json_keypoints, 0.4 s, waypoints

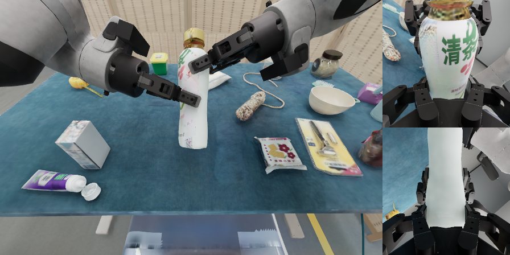R 375 13 203, -27 91 -33, -79 -1 61, 52. L 339 22 157, -22 -93 -28, -79 1 61, 54. Camera 87 19 339, 70 2 -72, 2 -100 -1
{"right": {"points": [406.9, -95.6, 243.2, 403.6, 13.4, 181.4, 346.6, 12.8, 225.6]}, "left": {"points": [365.3, 134.5, 190.6, 309.2, 22.6, 180.1, 367.9, 22.0, 134.8]}}

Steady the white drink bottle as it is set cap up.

{"right": {"points": [366.0, -92.1, 236.8, 364.2, 16.9, 183.9, 332.8, 16.9, 195.6]}, "left": {"points": [342.6, 137.2, 178.4, 311.5, 25.1, 144.5, 342.6, 24.9, 133.0]}}
